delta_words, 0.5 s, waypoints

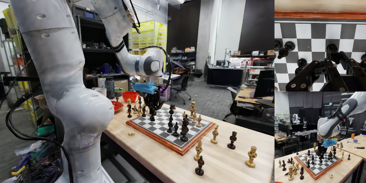R 87 298 695, 0 100 0, -68 0 73, 21. Camera 387, 0 24 97, 100 0 0

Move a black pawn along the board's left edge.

R left 3 up 1 away 4 tipaway 0 close 21
